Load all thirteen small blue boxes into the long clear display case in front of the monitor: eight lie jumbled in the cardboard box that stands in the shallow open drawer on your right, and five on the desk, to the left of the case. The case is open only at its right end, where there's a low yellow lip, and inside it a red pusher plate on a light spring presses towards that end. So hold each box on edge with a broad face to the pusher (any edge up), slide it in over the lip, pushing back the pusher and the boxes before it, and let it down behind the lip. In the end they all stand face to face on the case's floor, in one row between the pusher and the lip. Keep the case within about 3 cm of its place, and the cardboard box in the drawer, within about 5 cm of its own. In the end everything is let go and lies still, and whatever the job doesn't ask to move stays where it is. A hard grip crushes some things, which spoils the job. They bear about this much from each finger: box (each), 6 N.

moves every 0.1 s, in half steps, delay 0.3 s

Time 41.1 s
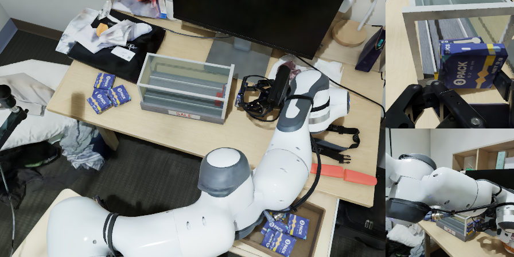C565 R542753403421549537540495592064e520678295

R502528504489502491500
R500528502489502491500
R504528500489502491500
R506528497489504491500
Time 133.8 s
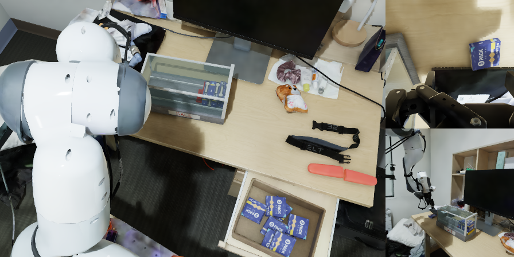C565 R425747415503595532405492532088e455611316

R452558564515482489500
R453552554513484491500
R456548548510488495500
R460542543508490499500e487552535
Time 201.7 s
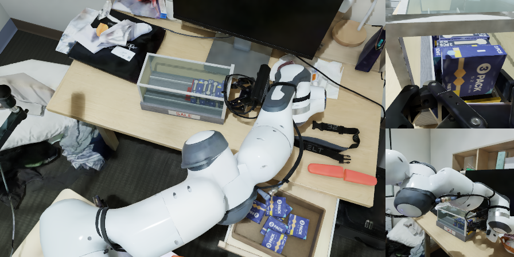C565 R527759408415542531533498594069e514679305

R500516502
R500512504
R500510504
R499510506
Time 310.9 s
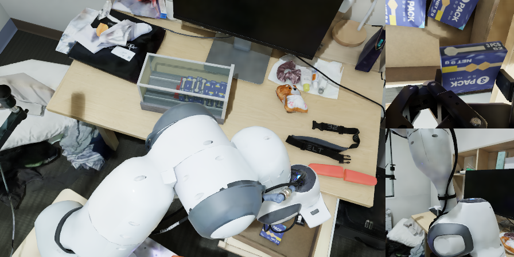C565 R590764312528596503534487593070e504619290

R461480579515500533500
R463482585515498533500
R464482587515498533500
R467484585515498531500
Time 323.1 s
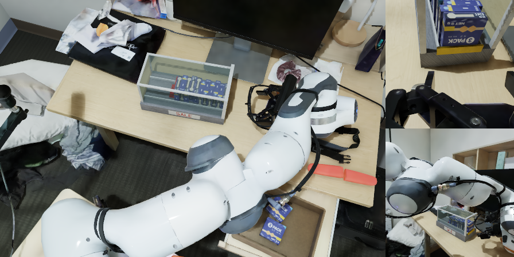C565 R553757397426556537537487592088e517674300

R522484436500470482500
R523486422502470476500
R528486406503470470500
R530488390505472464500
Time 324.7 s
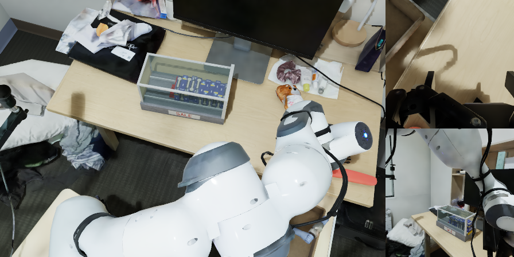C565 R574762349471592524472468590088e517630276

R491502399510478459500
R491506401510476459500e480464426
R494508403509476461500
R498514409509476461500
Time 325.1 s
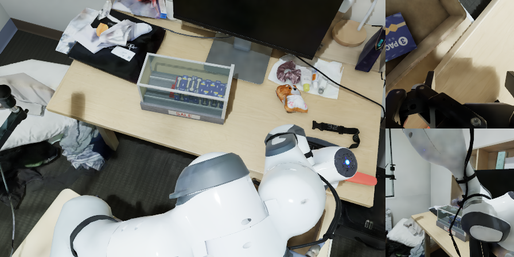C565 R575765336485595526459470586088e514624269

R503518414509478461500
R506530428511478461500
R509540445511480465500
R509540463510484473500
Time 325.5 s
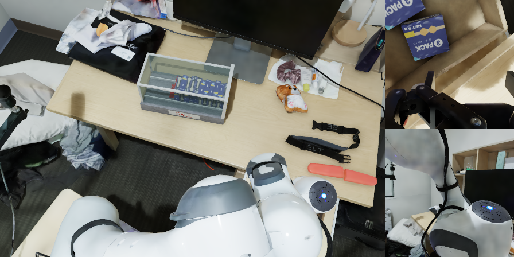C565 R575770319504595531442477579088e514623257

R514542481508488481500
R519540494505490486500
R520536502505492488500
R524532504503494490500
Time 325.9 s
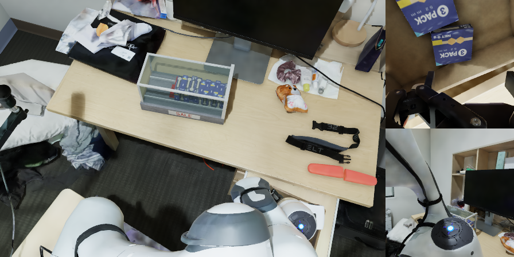C565 R574775311515593535434483573088e516626250

R526528502503496490500
R526522500503496492500
R526520504501498494500
R524520506
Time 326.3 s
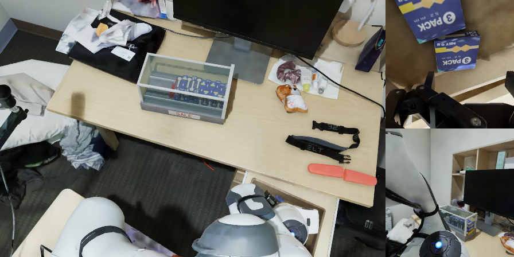C565 R574780311518591538431484571088e519632248

R523520510
R523520512
R523516510
R522510506
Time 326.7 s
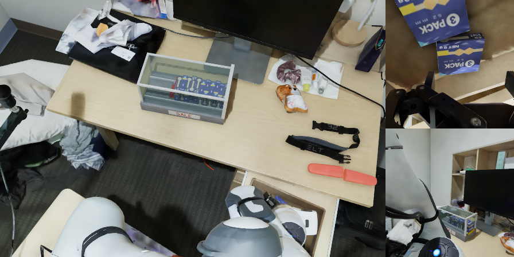C565 R575783311519591538431485570088e520635248

R522506502
R520504500
R520504500
R520504500
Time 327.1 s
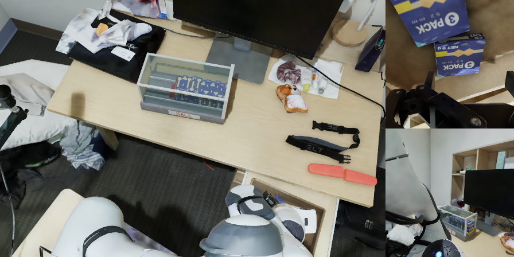C565 R575784312519590538430485570088e521637249

R516504501
R510504503
R504502502
hold
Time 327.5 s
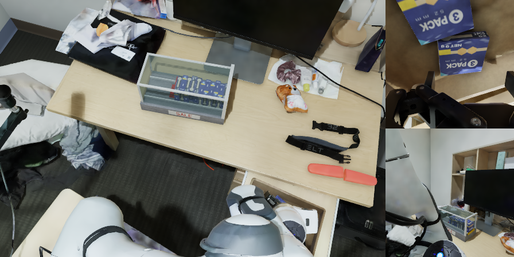C565 R576785312520590538430486570088e521637249

hold
hold
hold
R500514502
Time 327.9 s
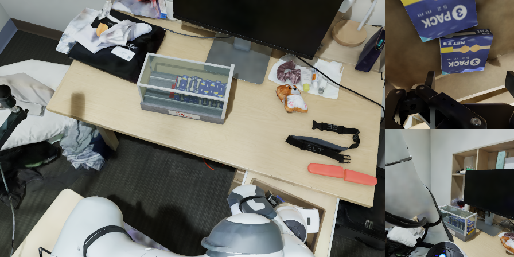C565 R577785312520590538430486570088e522638249

R500528504502498502500
R501538506
R503540508
R503530506
R503524506
R505520506
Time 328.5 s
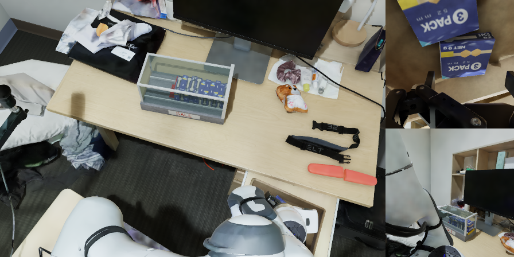C565 R577788312519590538430485569088e522640249

R505520506
R506520505
R504516504
R504514504
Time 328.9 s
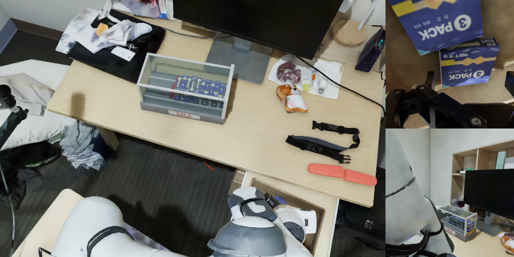C565 R577792313519590539430485569088e524644249

R504514504
R504510502
R502506502
R502504500
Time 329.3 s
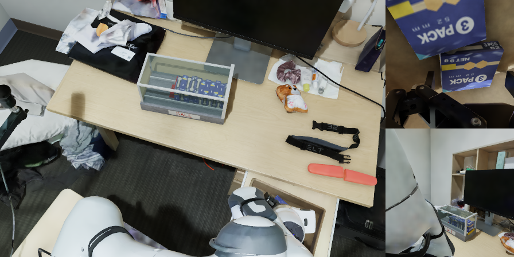C565 R578794314519590539430485569088e524646250

hold
hold
hold
R500500502500500500482
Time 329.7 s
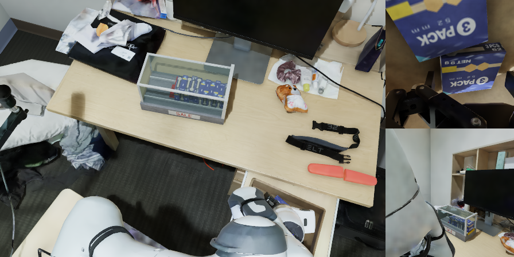C565 R578795314519590539429485569088e525647250

R500500502500500500482
R500500502500500500485
R500500500500500500495
hold
hold
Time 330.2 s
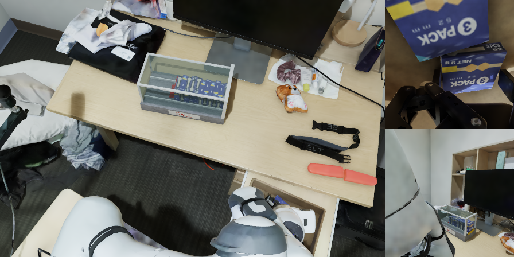C565 R578795314519590539429485569069e525647250

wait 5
R498476496
R497452492
R495428490
R489406487
R481392486
R475390484
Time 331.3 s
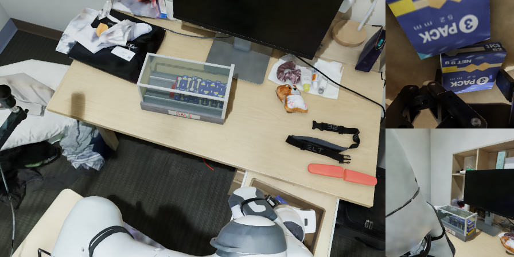C565 R579793314520590539429486569070e524645250

R469416485499500508500
R467444487497500510500
R469468489497500510500
R470480493497502510500
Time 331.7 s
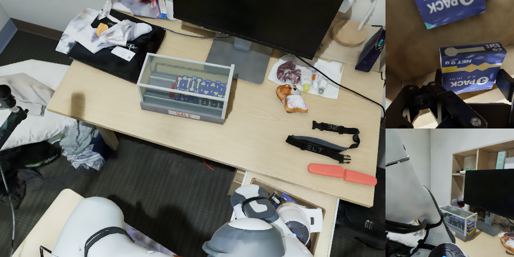C565 R581782313522589540429487569070e521638248

R474484496499502510500
R478484496499502508500
R484482495499502506500
R488486495
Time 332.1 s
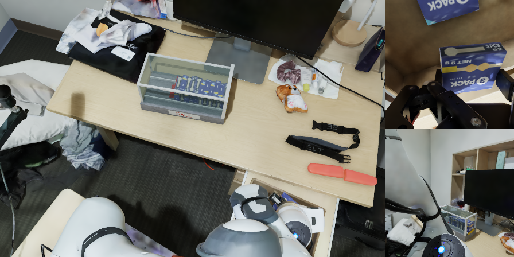C565 R579779312521589540428487568070e519634246

R494490495
R496496500
hold
R502504502
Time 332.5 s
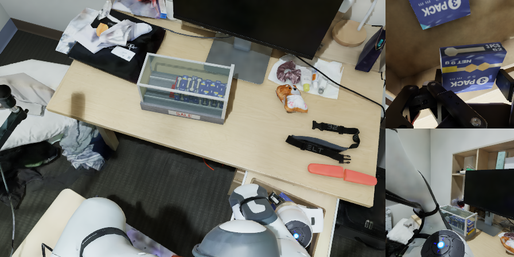C565 R577777312519590539429485569070e518632246

R504504502
R504504502
R504504502
R504504502
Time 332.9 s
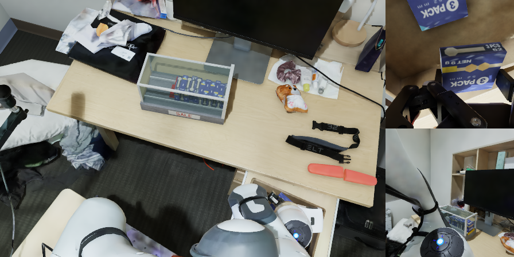C565 R576776312519590539429485569070e517630246

R504504502
R504504502
R504504502
R505476516500500502500
R503448530500502504500
R498428552496510518500
R491416561491516529500
R485418563487520537500
R480426567485522539500
R476438568484522541500
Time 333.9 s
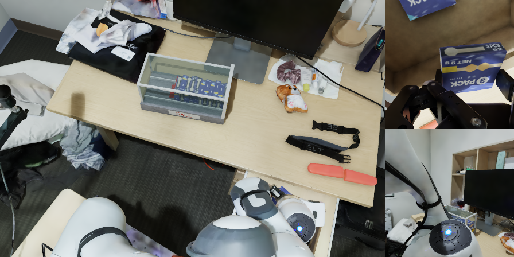C565 R576772317515590540432480571070e516627248

R476450568484524541500
R476460570486524541500
R478466570486526541500
R478474570486526541500
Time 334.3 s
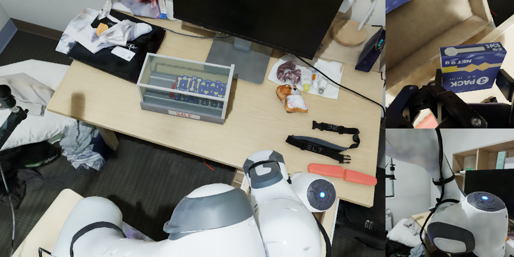C565 R572761330497594533447471579070e511619258

R480478571486526541500e514522541
R482484573486524541500e521534540
R481492577488526541500
R481498585490526543500
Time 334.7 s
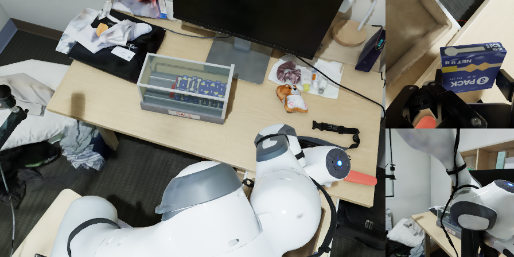C565 R567756341481594529464466587070e510618265

R480504589492526543500
R480506591492526545500
R482508589492526545500
R484508589490526545500
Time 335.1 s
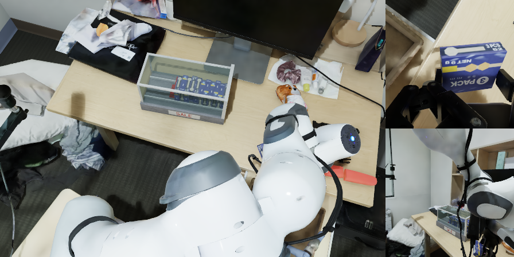C565 R562752352465590526482466592070e513622271

R484510589490526543500
R484510589490526543500
R484510589490526543500
R484512589488526545500
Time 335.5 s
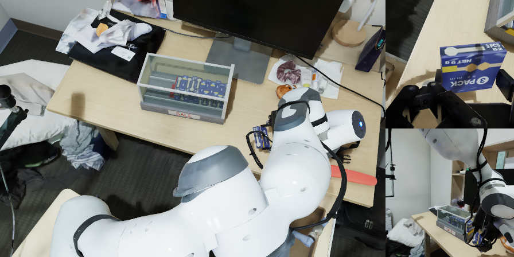C565 R557751363451583527498468595070e517630276

R486512589488526545500
R488514589488526545500
R488518591488526545500
R492522592488526545500
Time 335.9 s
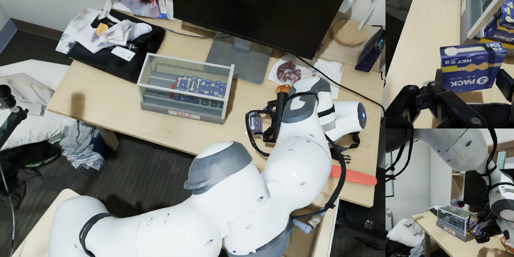C565 R553750376438572531517474595070e520641282

R494524592490526545500
R494534592490528543500
R493540586491530539500
R494540572493528534500
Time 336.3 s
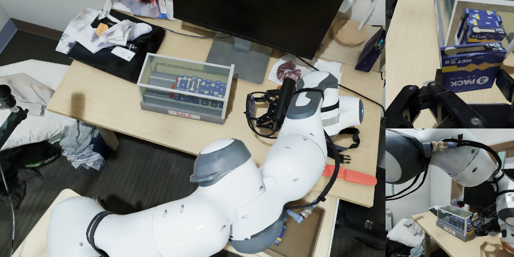C565 R549749388427559535533485593070e521655290

R485536553496518524500
R481526536497510516500
R478518526497504510500
R478512520497502508500
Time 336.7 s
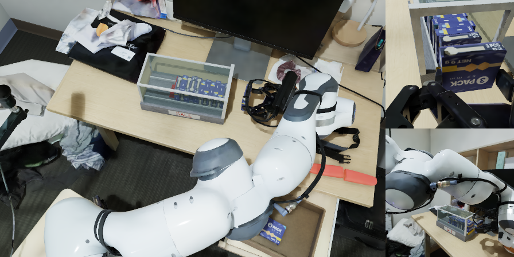C565 R546753401422546544547496588070e519671297

R479512516497500506500
R481514514497500506500
R481516512497500506500
R481516510497502506500
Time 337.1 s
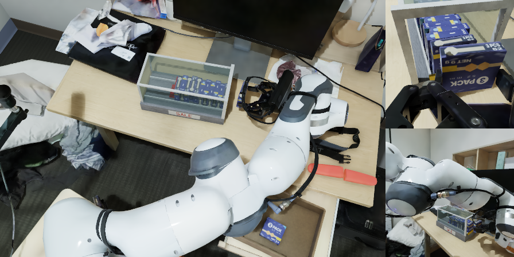C565 R544755404421544544548498588070e518675299

R481516510497502506500
R485514507497502506500
R490514505
R492514503
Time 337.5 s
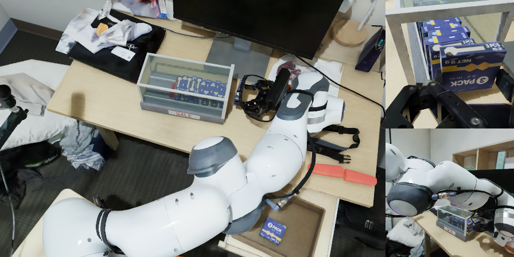C565 R541755406421543543547498588070e518676300

R494514503
R494512501
R496512502
R496512502
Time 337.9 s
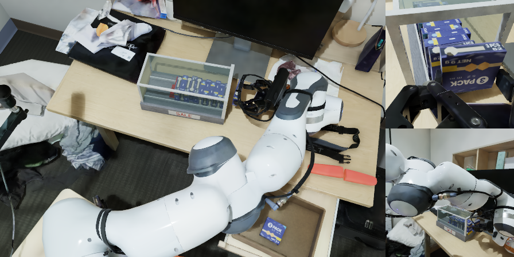C565 R540755406420542543547499588070e517676300

R498510502
R500506502
hold
hold
hold
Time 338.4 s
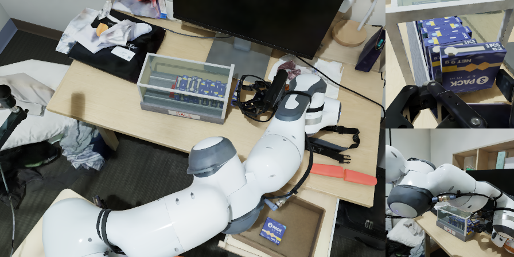C565 R539757407420541544548500588070e517677300

hold
hold
hold
hold
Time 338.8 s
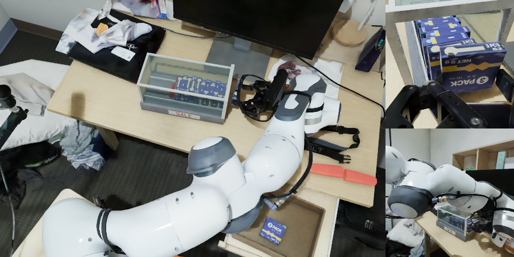C565 R540757407420541544548500588070e517677301

R480506500498492500500
R463508505498488500500
R463508505500488500500
R461508507500486498500
R466506501500486498500
R472506498500486496500
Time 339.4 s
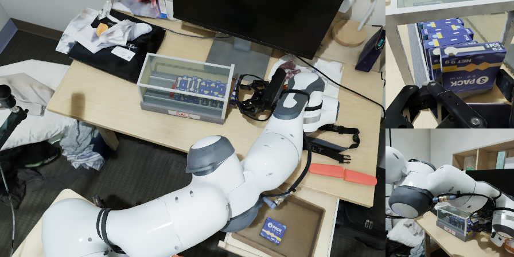C565 R536757408418541541545501589070e516678302

R472506498500486496500
R474508496500488496500
R474508496502488496500
R476508496502488498500
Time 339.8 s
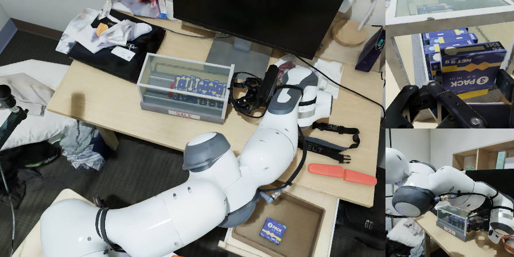C565 R531757409417541537541501591070e515678304

R474506494502488498500
R476508494502488496500e491500513
R482508494502490496500
R487504493502492496500
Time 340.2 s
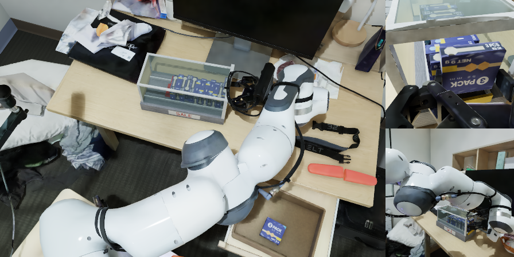C565 R528757410415541534538502592070e514678305

R491500493502494498500
R495498494502494498500e500496502
R495496494502494498500
R495496494502494498500
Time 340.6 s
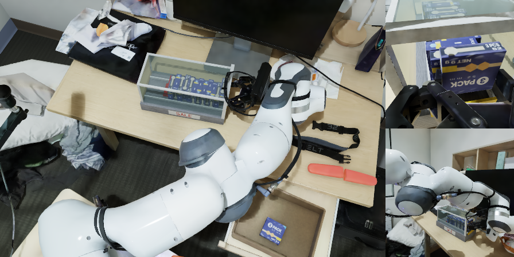C565 R527758410415541533537502593070e513679306

R495496494
R497498494
R497498494
R498498496
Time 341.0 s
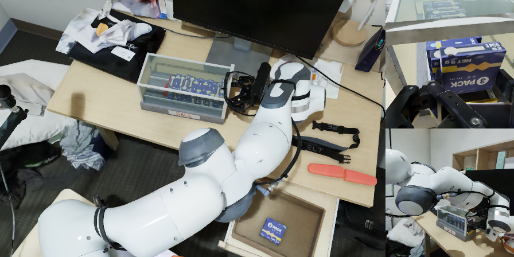C565 R527758410415542532536501593070e513679307

hold
hold
hold
hold
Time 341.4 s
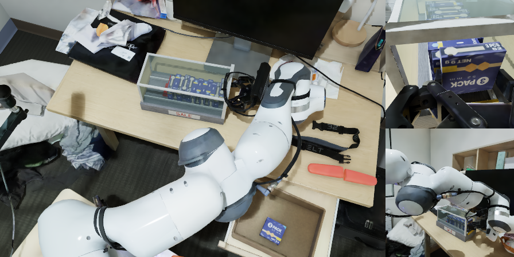C565 R526758409415542531535500594070e513679307

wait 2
R502510496500502500500
R504516496
R506520497500504500500
R508522497
R506524495
R506526495
R507526493
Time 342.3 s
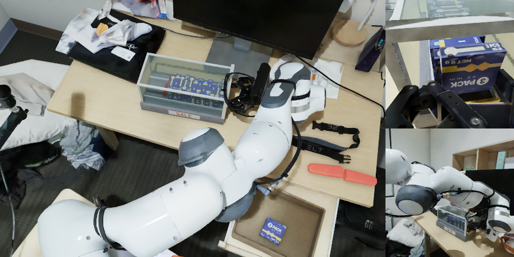C565 R527759408415542531534501594070e513679307

R506522497504504502500
R508520499504506502500
R506516503504506502500
R506514503504506500500
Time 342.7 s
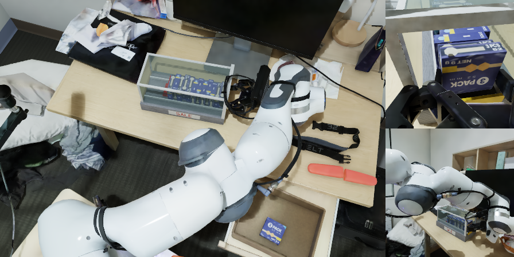C565 R527760407415543530534502594070e513679306

R506514505504506500500
R507512507504506500500e498510502
R505510506e498510502
R505506508
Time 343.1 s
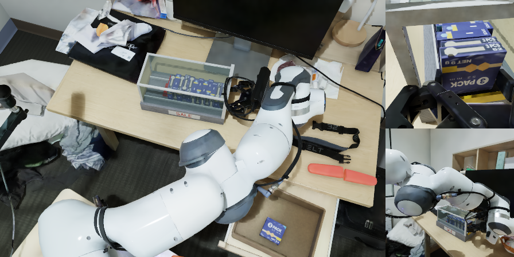C565 R527761406415542530534501594070e513679306

R503506508
R501502508
R501502506
R499502506
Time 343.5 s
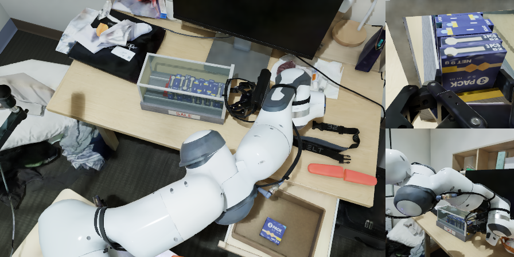C565 R528762406415542532535500594070e514679306

R500502504
hold
hold
hold
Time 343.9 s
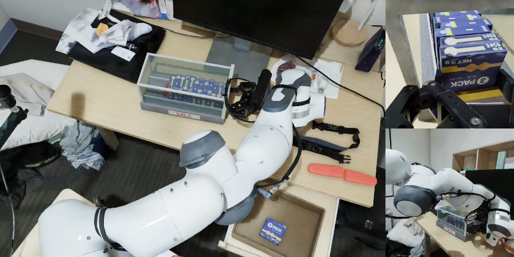C565 R528762407415541533537500593070e513679306

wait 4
R506498501500500500506
R510498501500500500506
R520496496500502500505
R527492490500506502500
R548484476498510502500
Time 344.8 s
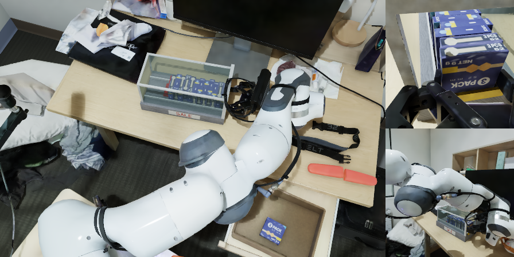C565 R528763407415542533536500593073e513680306

R569474466500514504500
R584466457502512496512
R589462449503506490512
R579460449505500486509
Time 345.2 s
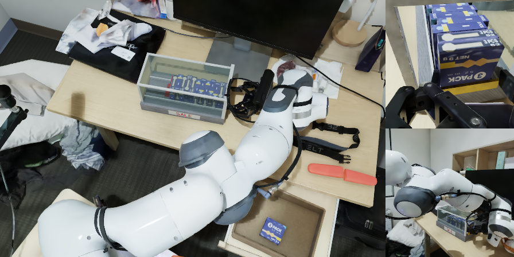C565 R533763406417543536540499592076e514680305

R573458444506490478500
R569458440507484470500
R547466448502484476500
R546468438502478474500
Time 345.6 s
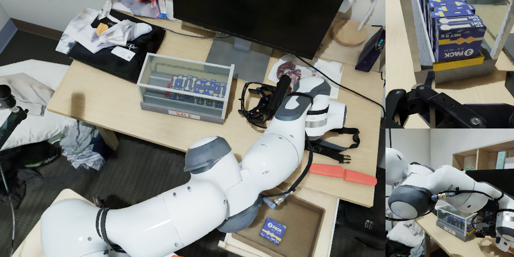C565 R547759401422547542544492590088e516678301

R544470428504472472500
R532478434502476478500
R522480434502474482500
R514484431501472486500
